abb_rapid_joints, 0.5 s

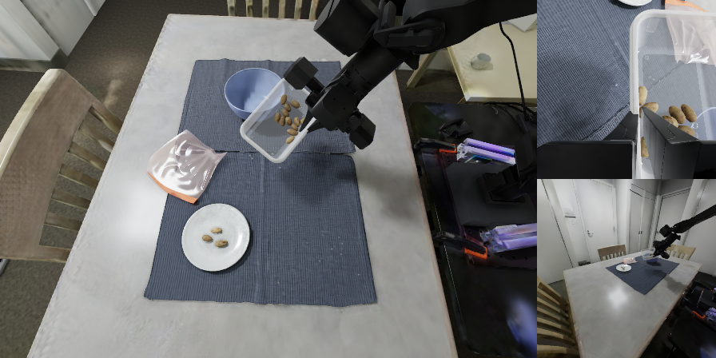R joints -13 101 72 -32 -14 -74, 427 -58 135, 52 13 -85, 79 -46 41, 2. Camera 478 250 527, 3 -44 -90, -100 -7 0
MoveAbsJ [-13.4,100.9,72.0,-31.7,-14.3,-73.9], vmax, fine, tool0;
g_MoveTo 1.9;

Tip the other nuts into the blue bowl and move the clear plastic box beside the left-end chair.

MoveAbsJ [-23.8,107.8,81.5,-25.7,-7.3,-102.8], vmax, fine, tool0;
g_MoveTo 0.0;
